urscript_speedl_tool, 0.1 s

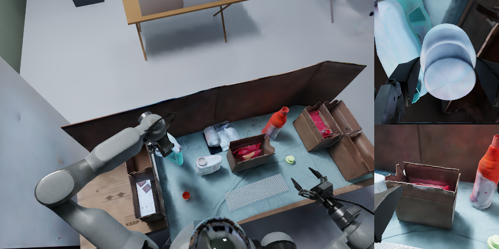R 479 978 267, -44 25 86, 89 -1 46, 98. L -159 1007 399, -7 99 9, -76 1 -65, 58. Camera 1307, -2 88 47, 100 2 0

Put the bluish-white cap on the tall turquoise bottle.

speedl(in_tool([0.000, 0.000, 0.000, 0.00, 0.00, 0.00]), a=5) # right
rq_move(0) # right
speedl(in_tool([-0.178, -0.032, -0.048, -0.10, -0.05, -0.53]), a=5) # left
rq_move(210) # left
